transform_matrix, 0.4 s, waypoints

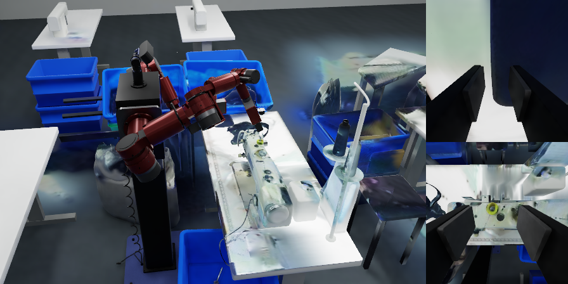R 518 -151 331, 40 0 -91, 0 -100 0, 49. L 400 418 14, 4 0 -100, 100 7 4, 27. Camera 116 -1555 1228, 11 82 -56, 99 -14 0
right matrix: 0.915 0.002 0.405 0.518 0.001 -1.000 0.004 -0.151 0.405 -0.003 -0.915 0.331; gripper: 0.049
left matrix: -0.066 0.997 0.037 0.400 0.998 0.066 -0.002 0.418 -0.004 0.037 -0.999 0.014; gripper: 0.027

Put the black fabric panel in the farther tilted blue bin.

right matrix: 0.915 0.002 0.404 0.518 0.000 -1.000 0.004 -0.151 0.404 -0.004 -0.915 0.331; gripper: 0.048
left matrix: -0.067 0.997 0.036 0.399 0.998 0.067 -0.003 0.418 -0.005 0.036 -0.999 0.015; gripper: 0.000
